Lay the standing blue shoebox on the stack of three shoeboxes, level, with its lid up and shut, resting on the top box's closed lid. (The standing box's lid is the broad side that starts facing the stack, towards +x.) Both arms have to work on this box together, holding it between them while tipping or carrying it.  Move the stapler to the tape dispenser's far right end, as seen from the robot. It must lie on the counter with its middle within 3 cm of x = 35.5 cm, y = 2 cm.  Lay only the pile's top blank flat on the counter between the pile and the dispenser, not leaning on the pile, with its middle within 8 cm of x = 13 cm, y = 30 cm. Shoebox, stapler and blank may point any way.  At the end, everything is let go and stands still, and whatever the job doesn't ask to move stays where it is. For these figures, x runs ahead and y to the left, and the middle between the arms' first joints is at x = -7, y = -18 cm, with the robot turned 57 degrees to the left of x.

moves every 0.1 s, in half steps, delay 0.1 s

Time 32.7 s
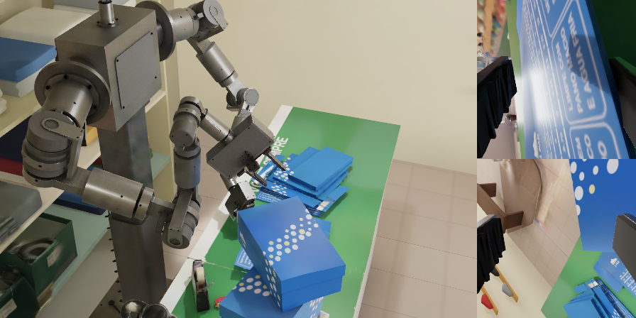C534 R527722562569572507428570494060e467746560 L519862664543544421466589531051e513783786

L498518507516498509508
L490514519513500506500
L485508529508500504500
L475502543
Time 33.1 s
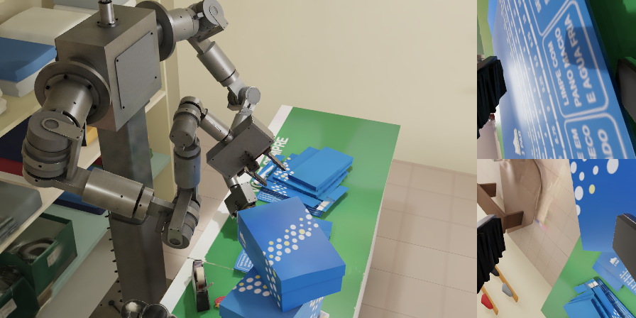C534 R527722562569572507428570494060e467746560 L518865667541555427461583540061e515782788

L470496553
L468478563
L463460569
L469440560
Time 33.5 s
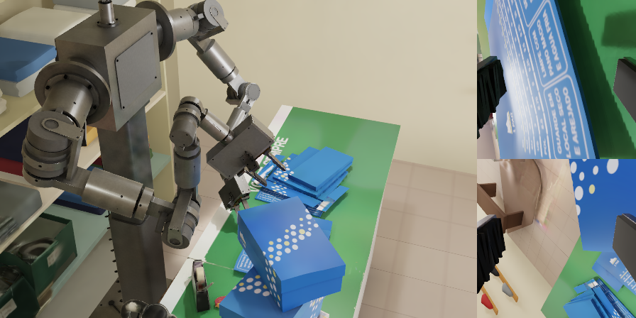C534 R527722562569572507428570494060e467746560 L511862679541556427461582541061e515781797

L474426550
L483434534
L487444524
L493470511
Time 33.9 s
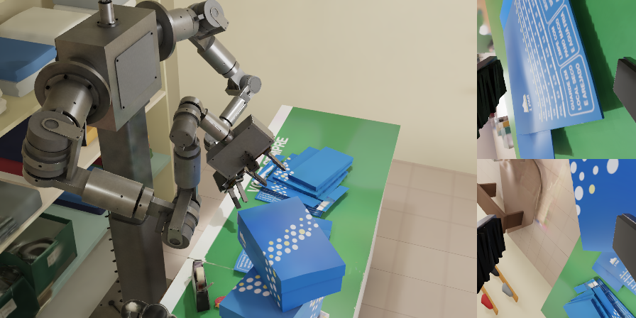C534 R527722562569572507428570494060e467746560 L506847688541556428461582541061e516779808

L499494503
hold
hold
hold
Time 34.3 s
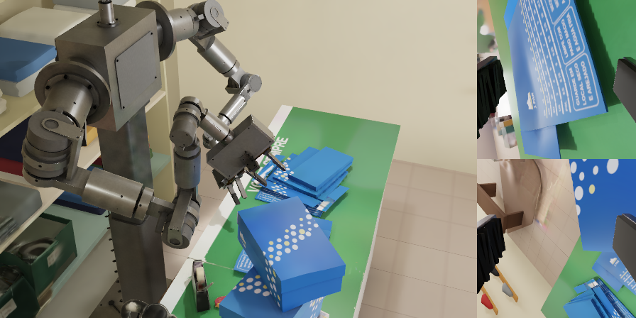C534 R527722562569572507428570494060e467746560 L505845689541556428460582541061e517778810

hold
hold
hold
hold
